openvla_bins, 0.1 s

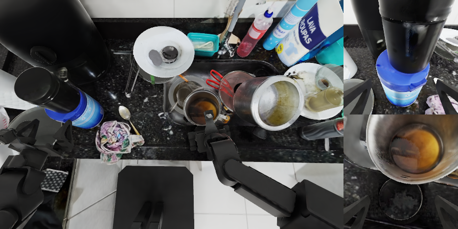R 129 72 587, -6 -18 98, 98 -19 3, 99. L -362 27 455, 3 -82 57, 100 2 -2, 99. Camera 624, -1 -26 -97

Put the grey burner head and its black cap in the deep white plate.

128 128 130 128 128 128 254 128 128 128 128 128 128 253
